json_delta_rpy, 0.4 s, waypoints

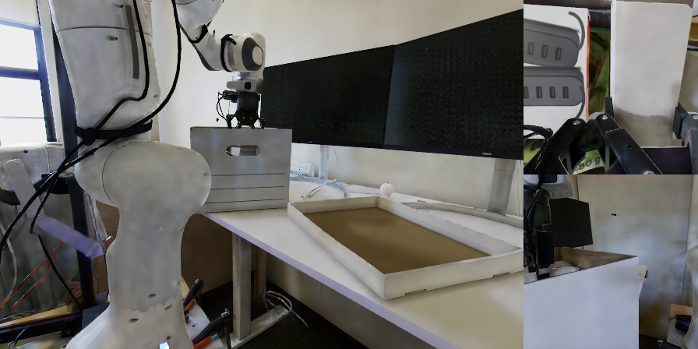R 381 350 208, -8 8 -99, 95 -29 -10, 52. Camera -53 -432 267, 54 82 -19, 84 -54 1

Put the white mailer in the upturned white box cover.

{"arm": {"position": {"x": -0.4, "y": 1.4, "z": 0.0}, "rotation": {"roll": 0.4, "pitch": -0.2, "yaw": -0.1}, "grip": 0.14}}
